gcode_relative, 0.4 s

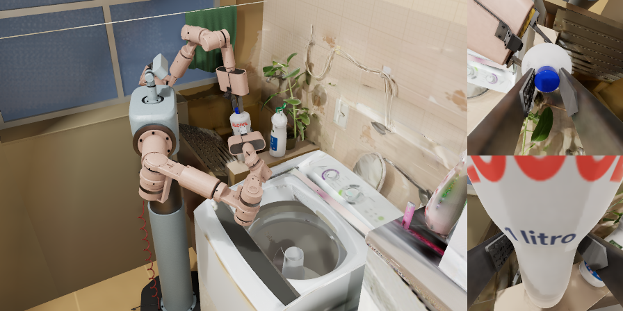R 377 23 639, 5 98 -20, 99 -1 16, 76. L 356 27 757, 17 -3 -99, -60 79 -13, 30. Camera 115 -1554 1603, 11 82 -56, 99 -14 0

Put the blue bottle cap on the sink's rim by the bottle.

T1 G91 G1 X-0.3 Y-0.3 Z-1.0 A-0.2 B-0.1 C0.1 S34.9
T2 G91 G1 X-0.1 Y0.1 Z3.4 A-6.3 B3.9 C41.5 S0.0
